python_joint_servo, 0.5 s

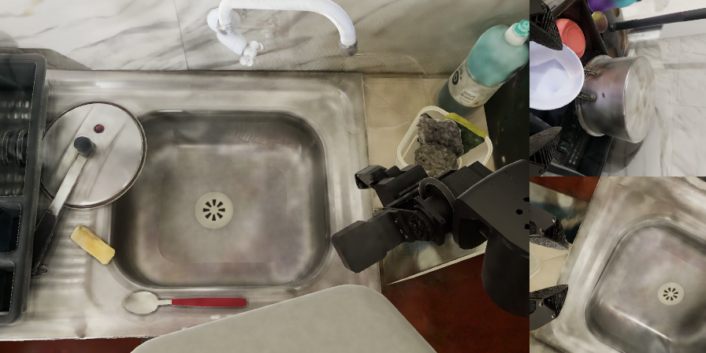R joints -115 -65 129 -151 -7 53 46, 351 -186 263, 28 12 -95, 83 47 31, 45. L joints 81 16 19 -160 36 -4 47, 220 440 339, 73 60 -32, 64 -77 1, 92. Camera 150 15 992, 31 -5 -95, -2 -100 4
right.servo_j([-2.001, -1.142, 2.246, -2.642, -0.116, 0.928, 0.798])
right.gripper.move(0.045)
left.servo_j([1.421, 0.280, 0.333, -2.788, 0.625, -0.068, 0.818])
left.gripper.move(0.092)

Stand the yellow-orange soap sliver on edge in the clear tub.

right.servo_j([-1.706, -0.993, 1.870, -2.628, -0.495, 1.145, 0.542])
left.servo_j([1.426, 0.373, 0.439, -2.789, 0.757, -0.092, 0.959])
